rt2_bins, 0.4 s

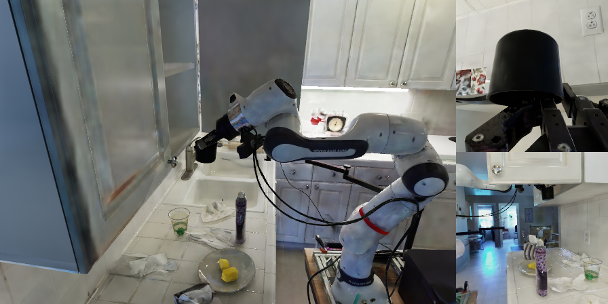R 583 8 503, 72 -35 -60, 46 89 2, 9. Camera 473 861 820, 2 -93 -37, -100 -2 0

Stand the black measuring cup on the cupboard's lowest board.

0 140 134 186 121 110 162 254
